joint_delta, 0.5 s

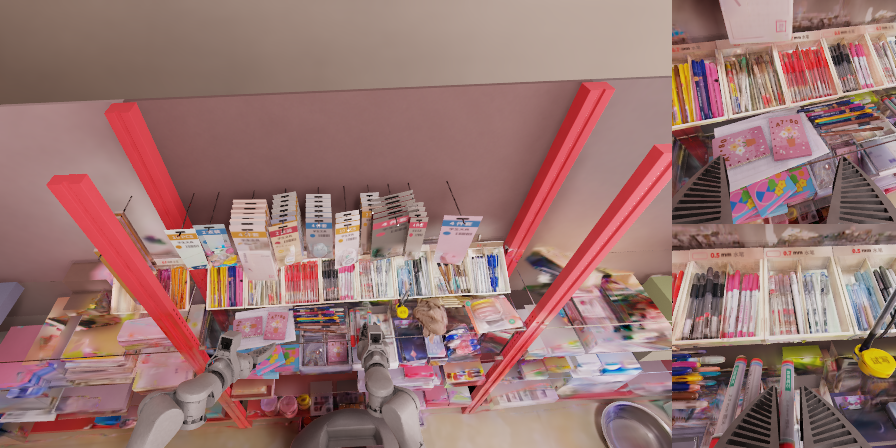R joints -79 5 -26 -138 19 -68 -46, 546 -75 272, 85 -5 -53, -6 -100 0, 23. L joints 107 63 -55 -140 -110 64 32, 460 301 377, 72 -20 -67, -27 -96 0, 118. Camera -50 49 1421, 69 -2 -72, -5 -100 -2

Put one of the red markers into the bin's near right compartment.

R498497500501500503502481 L500500500500500500500501
